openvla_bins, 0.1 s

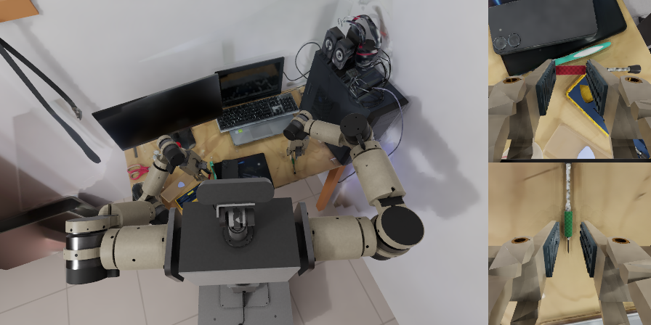R 243 -25 1371, 2 48 87, -100 5 -1, 19. L -165 61 1279, 40 43 81, -13 90 -41, 29. Camera 1236, -2 -49 -87

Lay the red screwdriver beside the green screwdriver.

128 128 128 128 128 128 67 133 121 126 122 128 111 0
